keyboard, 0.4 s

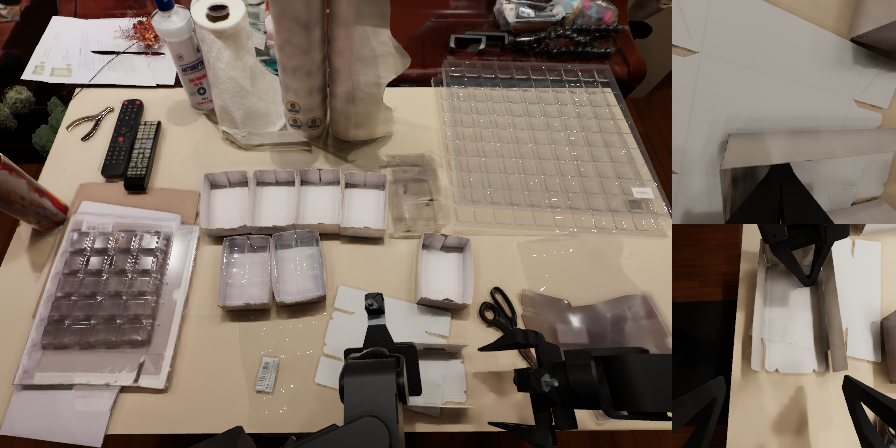R 230 572 26, -68 73 2, 2 -1 100, 94. L 89 619 65, 24 93 27, 97 -25 2, 0. Camera 635, 1 90 45, 100 -1 0

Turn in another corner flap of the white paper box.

R> d2 f14 w7 j2 z6
